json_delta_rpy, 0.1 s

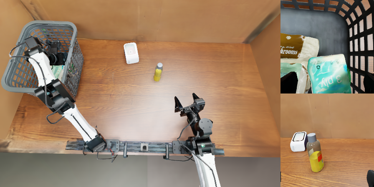R 241 -196 198, 97 26 -4, 25 -96 -12, 98. L 474 501 164, 51 -8 -85, 1 -99 10, 77. Camera -41 38 943, 37 0 -93, 2 -100 1

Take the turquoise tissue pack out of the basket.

{"left": {"position": {"x": 2.5, "y": -0.2, "z": -4.9}, "rotation": {"roll": -0.2, "pitch": -0.2, "yaw": -0.3}}}
